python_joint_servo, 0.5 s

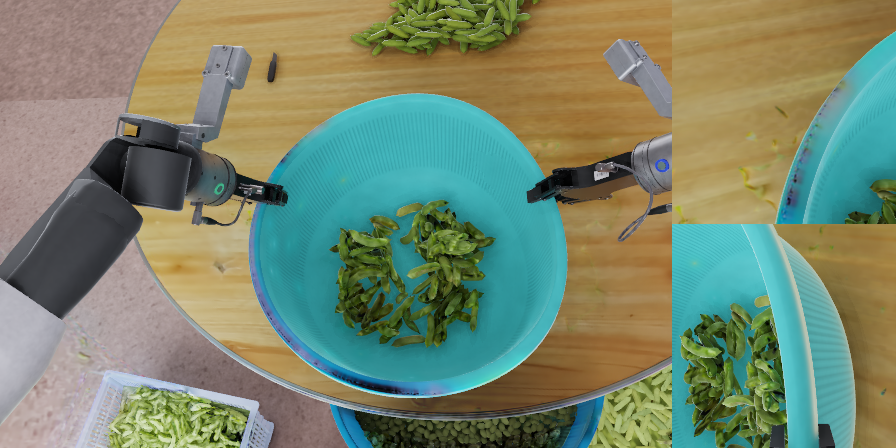R joints 78 34 -87 -56 123 58 2, 575 -76 149, 16 68 -72, 20 -73 -65, 18. L joints -80 51 84 -76 -113 59 26, 577 277 152, 38 -15 -91, -20 -98 7, 22. Camera 152 9 857, 47 21 -86, 10 -98 -19
right.servo_j([1.355, 0.590, -1.522, -0.972, 2.142, 1.012, 0.026])
right.gripper.move(0.018)
left.servo_j([-1.400, 0.882, 1.466, -1.334, -1.966, 1.030, 0.455])
left.gripper.move(0.022)

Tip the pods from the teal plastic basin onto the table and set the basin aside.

right.servo_j([1.468, 0.646, -1.574, -1.036, 2.111, 0.972, 0.099])
right.gripper.move(0.000)
left.servo_j([-1.504, 0.932, 1.512, -1.452, -2.032, 0.935, 0.532])
left.gripper.move(0.000)
